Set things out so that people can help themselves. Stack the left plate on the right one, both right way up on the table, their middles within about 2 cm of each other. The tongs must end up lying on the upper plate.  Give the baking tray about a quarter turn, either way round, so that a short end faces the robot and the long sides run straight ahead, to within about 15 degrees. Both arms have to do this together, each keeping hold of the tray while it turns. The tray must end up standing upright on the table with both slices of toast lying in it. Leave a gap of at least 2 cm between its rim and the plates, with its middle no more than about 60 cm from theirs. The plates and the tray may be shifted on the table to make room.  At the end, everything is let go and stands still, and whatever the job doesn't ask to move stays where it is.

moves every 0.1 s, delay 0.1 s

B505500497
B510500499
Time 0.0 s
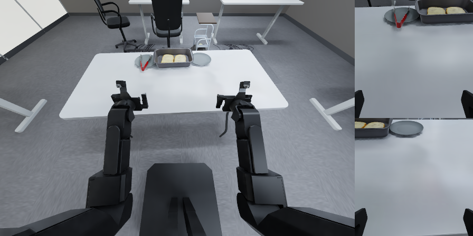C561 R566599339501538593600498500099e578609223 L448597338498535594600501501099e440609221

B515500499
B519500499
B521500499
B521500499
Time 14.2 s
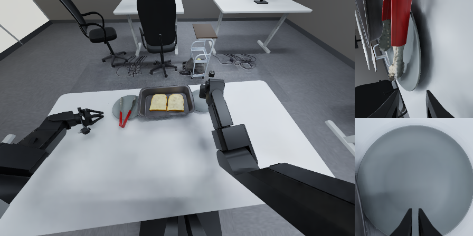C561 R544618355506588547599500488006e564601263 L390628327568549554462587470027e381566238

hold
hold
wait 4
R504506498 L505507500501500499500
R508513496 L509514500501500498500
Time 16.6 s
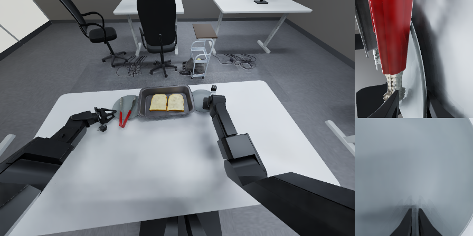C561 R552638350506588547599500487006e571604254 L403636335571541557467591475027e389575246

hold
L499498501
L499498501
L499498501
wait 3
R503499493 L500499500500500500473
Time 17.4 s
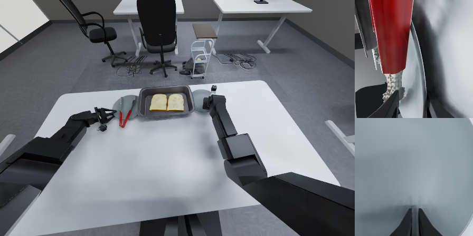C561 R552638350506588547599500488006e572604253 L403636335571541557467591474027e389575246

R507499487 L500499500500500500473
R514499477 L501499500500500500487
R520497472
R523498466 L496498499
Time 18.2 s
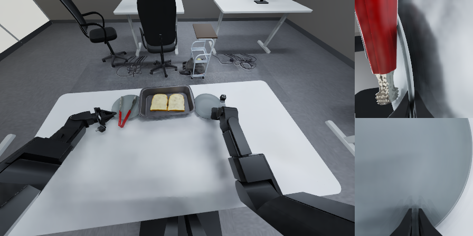C561 R565638327505588547599501488006e581606231 L400636333573542554468591474003e388574246

R521499466 L469486497502497500497
R515498475 L473480498502498500497
R512498481 L477474500502497499497
R506488491 L483468500
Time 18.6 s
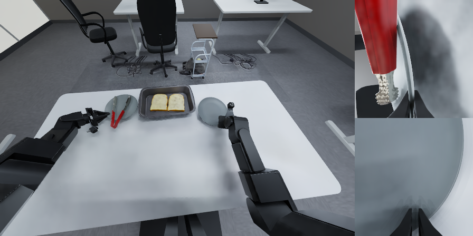C561 R569638319505588547599501488006e585605222 L393630332572540556469592474003e385570244

R504478498 L490466498
R501464505 L496468498
R500456509 L498468500
R500450515505500499500 L498473501
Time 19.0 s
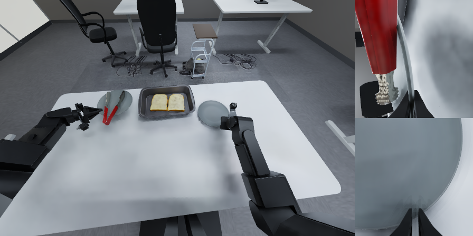C561 R569629316504590543599501488006e587605223 L391618331572540556469592474003e380565239

R500450517506500499500 L497478500
R501463511504500499500 L496489499
R501474507503500499500e510495514 L496494499
R502485505e510496509 L496497500
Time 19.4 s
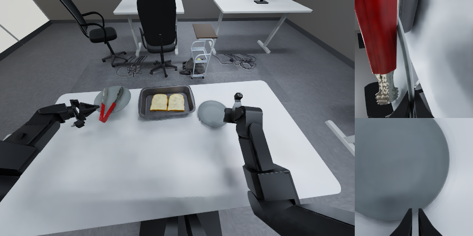C561 R569618319505589545599501487006e588604227 L391615331573540556469592475003e379563237

R501490505503499498500 L495497500
R499493504 L495497500
R498494503 L495497500
R498494503 L496498500
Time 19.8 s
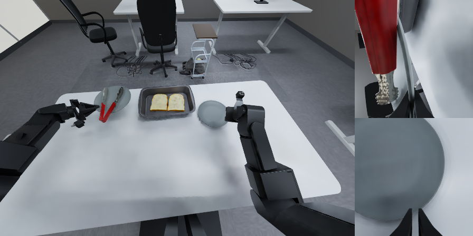C561 R569618319505589545599500487006e590604228 L391615332572539557469592476003e379562237

R498494503 L497498499
R499495503 L498499500
R500496502
R500497501
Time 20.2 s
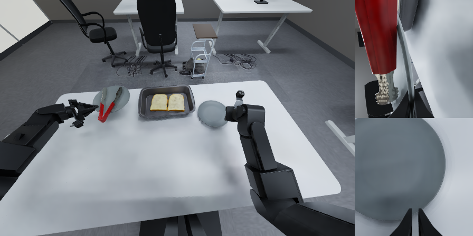C561 R569617319505589546599501488006e590604228 L390614331572540557469592475003e378562237

hold
hold
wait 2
R508498503500499500500 L506499500
R516497505501497500500 L512497499
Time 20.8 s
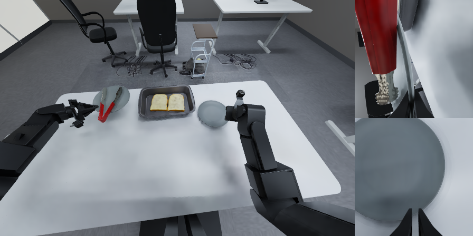C561 R569616320505588547599501488006e592603229 L390614332571540558469592475003e378562236

R532495509502496499510 L525494497
R543495510502496498510 L532493497
R552495513503495498516e549473498 L543490497501504500497
R555495514503495499511e551468498 L551489497501504500497
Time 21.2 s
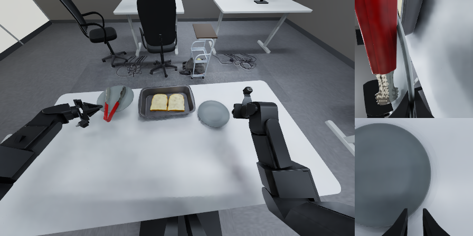C561 R582613325498585553600502500022e605595228 L402613332570541559469591474003e378562233

R562495513502495497516 L562492495501504500497
R558495514502495499511 L571495493501505499497
R550497512501496499513 L577497491501506499497
R545498509501498499508 L579499491500505498497
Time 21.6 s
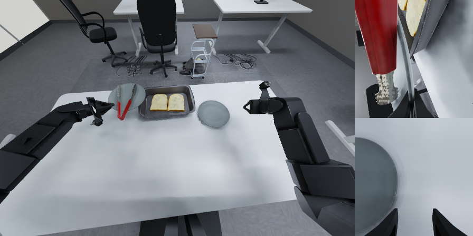C561 R599610330494583556600500510039e618586228 L420611332569541559468591474003e379564231

R532499507501499500507 L581500490500505497497
R525501504500500500500e513486500 L580498491501505498497
R514501502e509491500 L579498491501505498497
R510502499 L579493494502505497497
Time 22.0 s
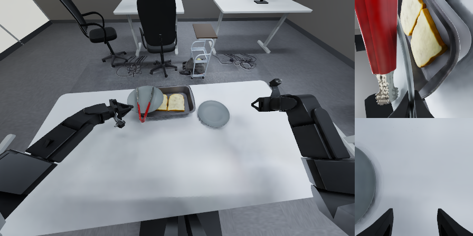C561 R608609333494582558599499512045e623581228 L446613329570543557467590473003e384571234

R502503499 L578491495502505497497
R501503499 L577491495502504497497
R501503499 L576491495502504497497
R501503499 L577491493502505497497
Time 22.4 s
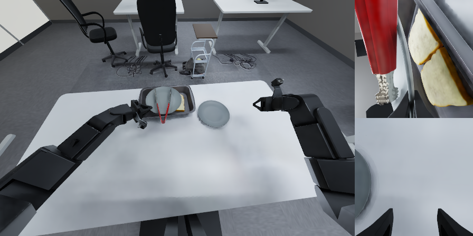C561 R609609333494582557599499512045e624580228 L472613329571542556467591473003e394581240

R501503499 L577491494502504498497
R501502499 L577491494502504497497
L577490493502504497497
L575492493502503498497
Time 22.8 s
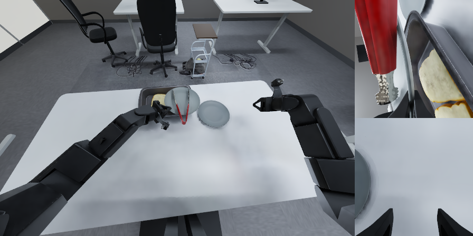C561 R609609333494582557599500512045e624580228 L498613328572542556467591474003e408591249

L575493493502504497497
L575495494501504498497
L565504495
L557509496
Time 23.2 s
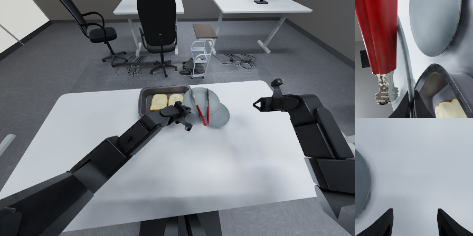C561 R609609333493582557599500512045e624580228 L524612327574540554467591476003e425597256

L544514496
L539513497
L531508498
L528505498
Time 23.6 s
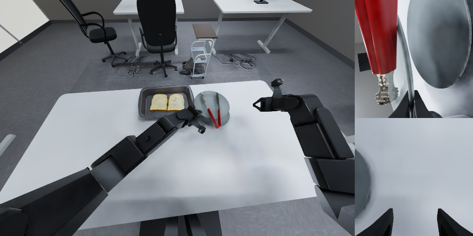C561 R609609333493582557599500512045e624580228 L537620326573542554466591475003e437600259

L522500498
L518499498
L513495499502502498497
L511494499
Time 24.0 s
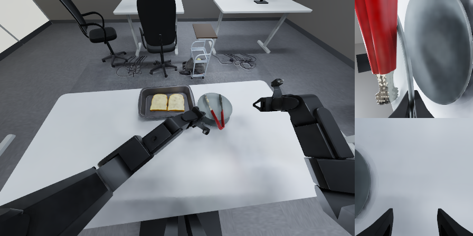C561 R609609333493582557599500512045e624580228 L540622326573542554467591475003e440600260

L510493499
L510493498
L510492498
L510492498
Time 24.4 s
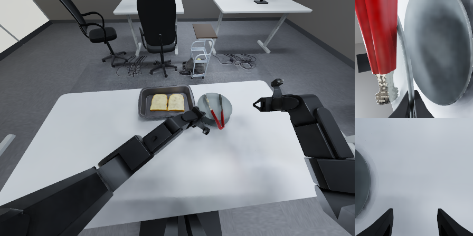C561 R609609333493582557599500512045e624580228 L540622326574542554467591475003e440600260

L508493498
L504496499
L502498499
L501498500
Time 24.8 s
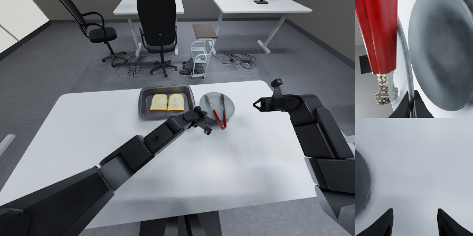C561 R609609333493582557599500512045e624580228 L543620326575539553468592477003e442600261

L501498500
L501498500
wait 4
L502506500
L504513499499500501497
L504526498497500503497
L502533499497500503497
L499533499497499504497
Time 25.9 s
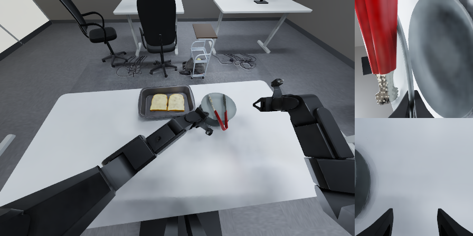C561 R609609333493582557599500512045e624580228 L545626326575540553467591477003e443601261

L496531499496499506497
L498523498496499504497
L498519499497499503497
L498514499
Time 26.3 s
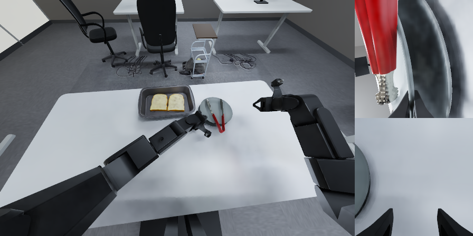C561 R609609333493582557599500512045e624580228 L545633325573545552463589474003e445601261

L498512499
L498509499
L498507499
L498506499
